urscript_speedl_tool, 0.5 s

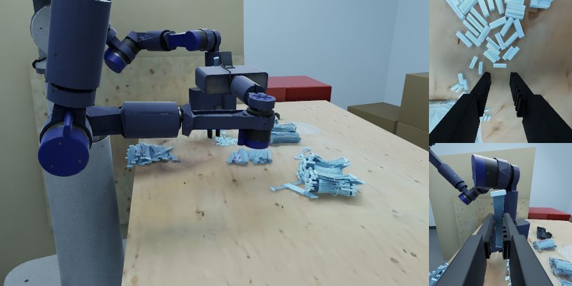R 6 137 955, -29 -8 95, 96 0 30, 8. L -4 353 1089, 0 100 1, -82 1 -57, 22. Camera 365, 0 33 94, 100 0 0

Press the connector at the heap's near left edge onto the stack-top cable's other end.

speedl(in_tool([0.000, 0.000, 0.000, 0.00, 0.00, 0.00]), a=5) # right
rq_move(245) # right
speedl(in_tool([0.011, 0.001, 0.000, 0.00, 0.00, 0.00]), a=5) # left
rq_move(184) # left
